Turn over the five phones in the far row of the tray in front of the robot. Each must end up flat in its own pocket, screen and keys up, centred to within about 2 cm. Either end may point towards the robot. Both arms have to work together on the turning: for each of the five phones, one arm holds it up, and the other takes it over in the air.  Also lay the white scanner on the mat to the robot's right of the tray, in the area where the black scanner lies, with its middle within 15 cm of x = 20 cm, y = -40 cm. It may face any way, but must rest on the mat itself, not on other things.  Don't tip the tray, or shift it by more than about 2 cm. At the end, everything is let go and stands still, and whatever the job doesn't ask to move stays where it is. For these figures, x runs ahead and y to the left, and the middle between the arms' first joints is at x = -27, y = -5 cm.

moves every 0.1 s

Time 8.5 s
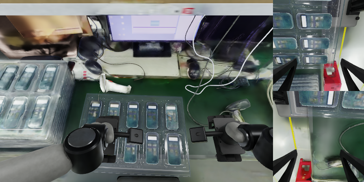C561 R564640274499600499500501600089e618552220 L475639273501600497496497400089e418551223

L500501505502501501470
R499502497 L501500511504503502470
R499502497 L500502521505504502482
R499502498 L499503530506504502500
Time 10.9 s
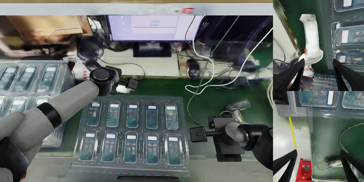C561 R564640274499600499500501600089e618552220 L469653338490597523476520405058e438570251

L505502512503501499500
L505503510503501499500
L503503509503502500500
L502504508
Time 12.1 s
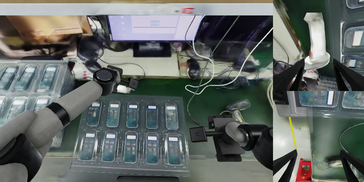C561 R564640274499600499500501600089e618552220 L470657342489596527473524407058e442574253

L503498504
L503498503
L502500502
hold
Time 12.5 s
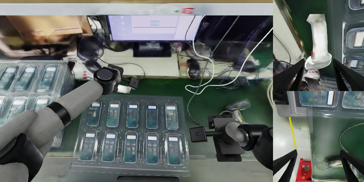C561 R564640274499600499500501600089e618552220 L470656343490595528473525407058e442574253

hold
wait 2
L498508502
L496516505
L496524505
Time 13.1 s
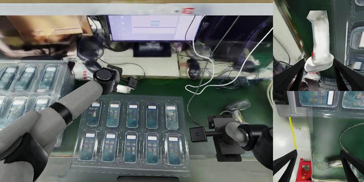C561 R564640274499600499500501600089e618552220 L469660345489595529473525407058e444576254

L499527505
Re496491503 L501523505
Re495489503 L502519504
R499498504 L502513503
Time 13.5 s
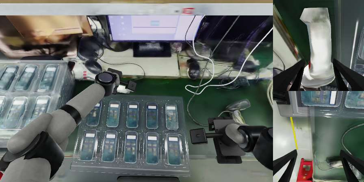C561 R564641273499600498500502600089e617550220 L468669347489595528473525407058e449581255

R498498504 L501510503
L501506502
L501504501
R498500500503496507500e500486489 L501502500500501499476
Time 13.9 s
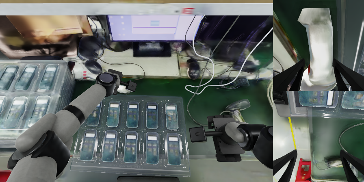C561 R562641274497600499497500600089e617549220 L468671348490595528473525407053e451583256

R497500500506492513500e503481477 L500501500500500499476
R502497503509493514500 L499492500500500500486
R503498504509494514500 L499484500500499500487
R498499501507493515483 L502476497503503493487
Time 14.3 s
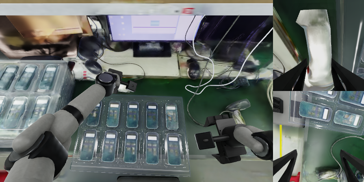C561 R559639275475596509484486598085e619544212 L470668348493595529472526408047e448582255

R496500502507493515483 L505469496507506486490
R495498506508493515492 L503469490508507484490
R493498505508492515500 L504473484507507484490
R492498506508492514500 L513477479507507484490
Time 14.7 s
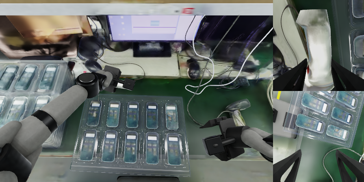C561 R554638277453587515477471593071e620544208 L474656344518590539471543414047e435576248

R491498506507493513500 L518481475507507484490
R495500505505495508500 L512489481504505489490
R494499504505495508500 L512492479503504490490
R490497505506494511500 L519489475504505488490
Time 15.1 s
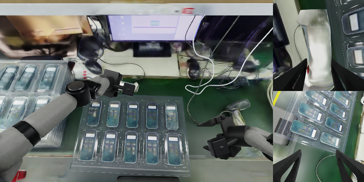C561 R551636279439578517474460588071e620546209 L480650337536582544473554421047e428574241

R491499505505495510500 L520489475504506489490
R491500504505495509500 L518491476504505489490
R489498505506493510500 L520490474504505488490
R489498505506494510500 L523491472503505488490
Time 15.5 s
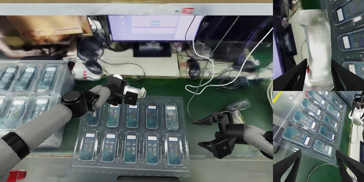C561 R547635281428567518474450582071e620551213 L489645328552572546476564427047e423573236

R490499505505494510500 L523493472503505488490
R488498504506493511500 L523492472505505488490
R489498505506494510500 L523493472504505488490
R488499503505494511500e496515514 L524494471504506488490
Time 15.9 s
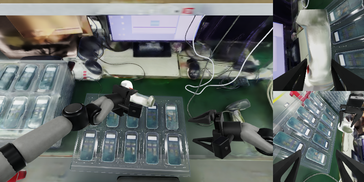C561 R543633283417554516475439575071e620557217 L498642318567559546483572433047e421574232

R488498504506493511500e495517515 L524493472505506487490
R489500503505494509500 L523494473504506489490
R488496505506494511500 L523495472504506488490
R487498503506492513500 L525493471505506487490
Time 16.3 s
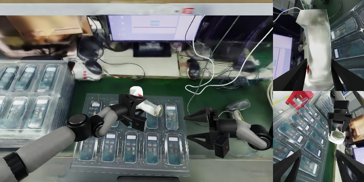C561 R538631284410541512477430568071e619563222 L506639309577545544489579439047e420576230

R491501503505494510500 L521496476504505489490
R490500501505494510500 L521497477504506489490
R491498501505494510500 L519496480505506488490
R492500503505495510500 L519496481504506488490
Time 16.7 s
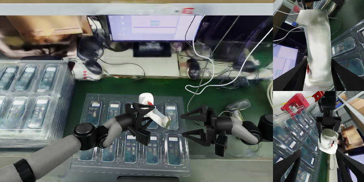C561 R535630286403525506483421559071e616573226 L515637299588526539499584446047e421582228

R495501500502497506500 L510499490502503494490
R495501500502497506500 L508497495503502494490e502518494
R495499500504495507500 L509495495504503492490e503522493
R495500502504496507500 L512498489502504491490
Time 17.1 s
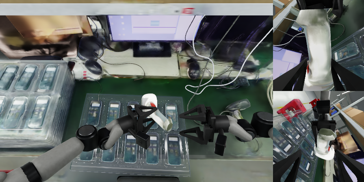C561 R533630286401516502487417554071e614579229 L517636297592516537505586450047e422588227

R495501499502497506500 L512500487501504492490
R496501499502497505500 L507498494502502494490
R498501500501498502500 L503497499502501497490e502515492
R498500501502498504500 L505496499503502495490e504521491
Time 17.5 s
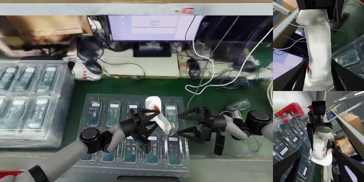C561 R532630286401511498490415551071e612584230 L519636295593509535510587452047e424594225

R498500500503497506500e494521500 L507499494502504493490
R496501500503496507500e491526500 L510501491502505491490
R495504496502495507500 L506499497503503492490
R496506496502496504500 L504496500503502493490e511524491
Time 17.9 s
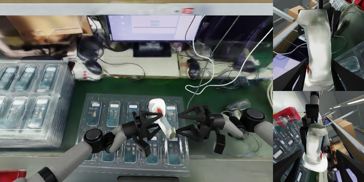C561 R531629286400501493496412546071e609591230 L521636293595498530516588455047e427601224

R497503499501498502500 L504496499502502496490e507519490
L504501496
L506500494
L504498497
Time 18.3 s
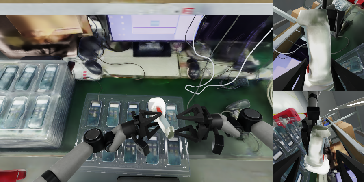C561 R530630286400500492496411546071e608593231 L521636294595495530518588455047e428605222

L504498497
L503498497
L502498499
hold
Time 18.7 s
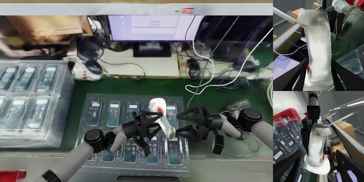C561 R530630286400501492496411546071e608594231 L522636293596495529518588455047e428605222

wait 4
R491503497500500500496
R481506495
R473505495
R470503494 Le503511490
